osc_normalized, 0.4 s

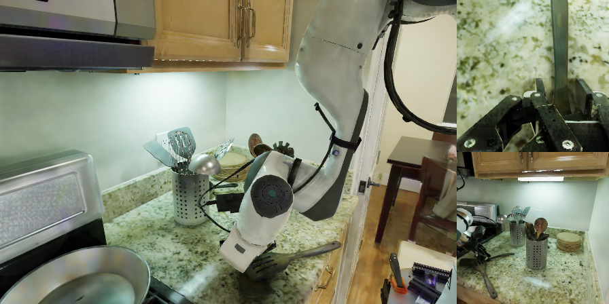R 461 70 14, 42 -40 -81, -69 -73 0, 39. Camera 131 558 495, 59 -75 -32, -78 -62 1

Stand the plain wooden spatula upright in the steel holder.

[0.001, -0.002, 0.014, 0.002, 0.003, -0.005, 1.00]
